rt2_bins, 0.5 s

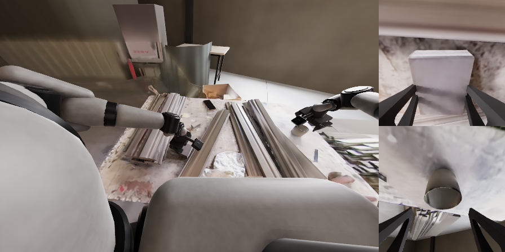R 496 -608 85, 10 -32 -94, 96 27 1, 85. L 376 104 19, 1 0 -100, -90 43 -1, 63. Base. Camera 64 61 510, 70 0 -72, 1 -100 0

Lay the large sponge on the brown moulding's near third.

0 128 128 128 128 128 128 12 127 127 162 126 129 128 104 128 128 128
